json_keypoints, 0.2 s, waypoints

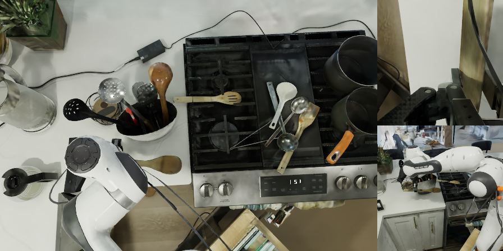R 611 11 149, 6 4 -100, 71 -70 2, 23. Camera 422 -114 942, 16 -15 -98, -69 -73 0
{"arm": {"points": [603.8, 6.5, 269.0, 596.1, 26.1, 149.0, 626.7, -4.2, 149.8]}}

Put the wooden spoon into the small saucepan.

{"arm": {"points": [551.3, -52.1, 309.6, 562.1, -38.8, 190.4, 575.8, -53.3, 191.7]}}
